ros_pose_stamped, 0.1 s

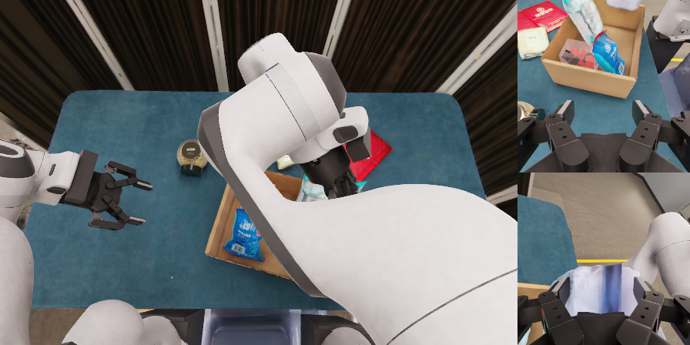R 282 -182 360, -57 -57 -59, -80 25 54, 71. L 316 251 241, -2 -71 -70, -100 -1 5, 68. Camera 161 -11 872, 36 1 -93, 6 -100 1
right_pose: {position: {x: 0.2821, y: -0.1821, z: 0.3600}, orientation: {x: 0.610, y: -0.649, z: 0.013, w: 0.455}}
right_gripper: {position: 0.0711}
left_pose: {position: {x: 0.3160, y: 0.2513, z: 0.2411}, orientation: {x: 0.663, y: -0.642, z: 0.258, w: 0.285}}
left_gripper: {position: 0.0680}

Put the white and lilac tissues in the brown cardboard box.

right_pose: {position: {x: 0.2900, y: -0.1495, z: 0.3300}, orientation: {x: 0.584, y: -0.663, z: 0.003, w: 0.468}}
right_gripper: {position: 0.0453}
left_pose: {position: {x: 0.3159, y: 0.2514, z: 0.2412}, orientation: {x: 0.663, y: -0.642, z: 0.257, w: 0.286}}
left_gripper: {position: 0.0678}
